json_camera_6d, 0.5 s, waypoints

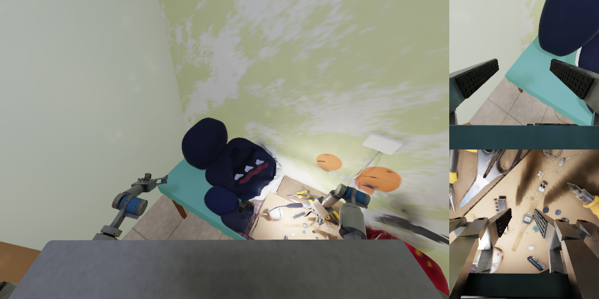R 512 424 922, 2 69 72, 33 68 -66, 45. L -399 165 930, -1 -8 100, 100 -1 1, 93. Base. Camera 1011, -1 -69 -73
{"right": {"position": [0.512, 0.424, 0.922], "rotation": [0.943, -0.254, 0.216, 0.333, 0.676, -0.657], "gripper": 0.045}, "left": {"position": [-0.399, 0.165, 0.930], "rotation": [-0.012, -0.996, -0.084, 1.000, -0.013, 0.010], "gripper": 0.093}, "base": [0.000, 0.000, 0.000]}

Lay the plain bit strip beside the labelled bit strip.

{"right": {"position": [0.520, 0.399, 0.936], "rotation": [0.941, -0.253, 0.225, 0.338, 0.687, -0.643], "gripper": 0.047}, "left": {"position": [-0.399, 0.165, 0.930], "rotation": [-0.013, -0.996, -0.084, 1.000, -0.014, 0.011], "gripper": 0.093}, "base": [0.000, 0.000, 0.001]}
